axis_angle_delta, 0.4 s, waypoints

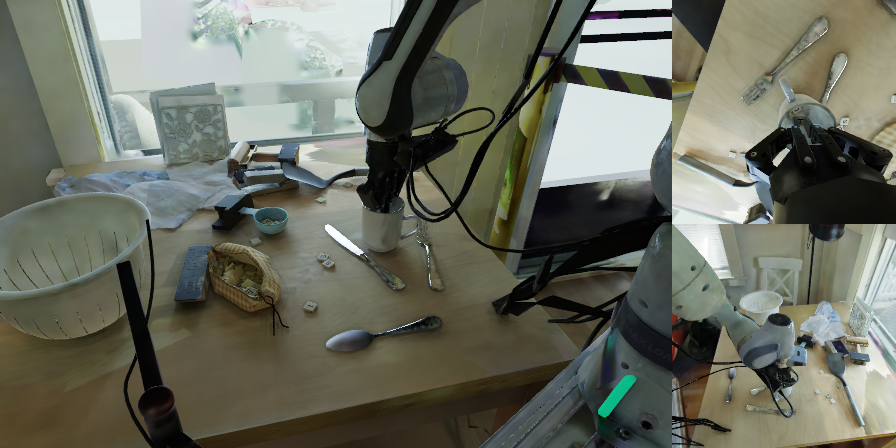R 500 -26 69, 0 1 -100, -17 99 0, 17. Camera -61 539 558, 65 -53 -54, -63 -78 0

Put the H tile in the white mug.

position: -0.5 0.0 0.2; rotation: -0.64 0.73 -0.24 0.1; gripper: 0.0
